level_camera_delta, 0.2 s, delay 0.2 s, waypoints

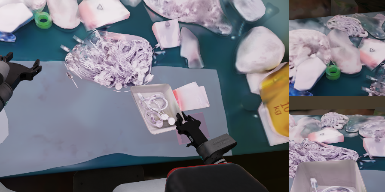R 362 730 146, -31 50 81, 94 3 34, 13. L -153 633 254, 14 60 79, 98 0 -18, 64. Camera 858, 28 92 27, 96 -29 0

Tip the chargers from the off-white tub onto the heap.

R525480559507492489487
